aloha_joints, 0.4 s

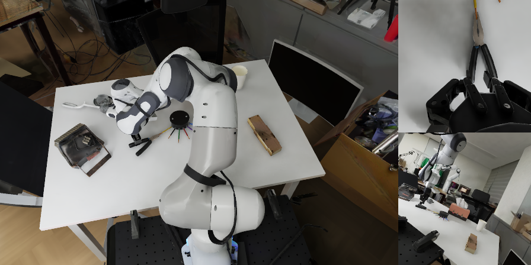R joints -8 51 35 -110 -48 144 -56, 522 283 44, -1 0 -100, -91 -40 1, 37. Camera -303 51 1146, 61 -4 -79, -7 -100 0
[-0.140, 0.896, 0.619, -1.912, -0.839, 2.520, -0.971, 0.41]

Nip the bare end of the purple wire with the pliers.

[-0.093, 0.955, 0.575, -1.859, -0.860, 2.539, -0.941, 0.42]
